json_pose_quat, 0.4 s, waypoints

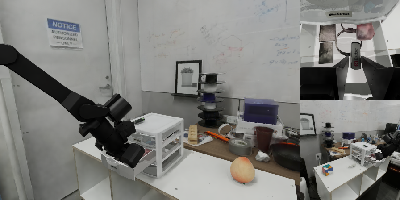R 476 -96 90, 54 -3 -84, -5 -100 0, 25. Camera 149 -480 390, 75 64 -19, 64 -77 -4
{"arm": {"position": [0.476, -0.096, 0.090], "rotation": [0.007, 0.959, -0.021, 0.284], "gripper": 0.025}}

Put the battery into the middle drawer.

{"arm": {"position": [0.470, -0.097, 0.121], "rotation": [0.007, 0.958, -0.022, 0.285], "gripper": 0.027}}
